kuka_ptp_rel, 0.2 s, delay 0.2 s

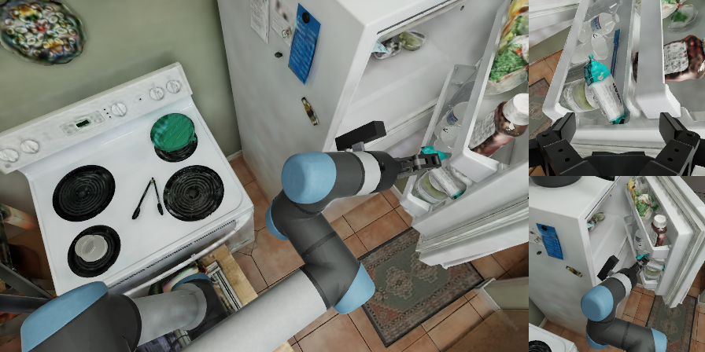R joints -195 -104 105 -153 -103 -66, 547 -66 563, 78 -44 -45, 22 -48 85, 84. Camera 158 -15 1074, 31 28 -91, 68 -74 0

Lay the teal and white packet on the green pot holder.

PTP_REL {A1 -0.09, A2 -0.43, A3 0.87, A4 -0.08, A5 0.13, A6 -4.37}
GRIP(85.0)
